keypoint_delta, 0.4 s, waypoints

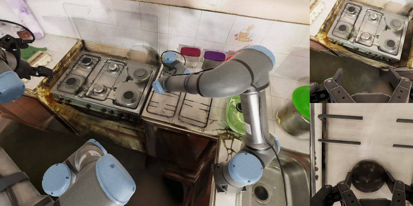R 72 947 750, 1 100 7, 98 0 -20, 67. L -489 521 482, -3 88 48, 100 1 5, 88. Camera 956, -2 83 55, 100 2 0

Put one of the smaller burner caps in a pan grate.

R500500500508500498494500500
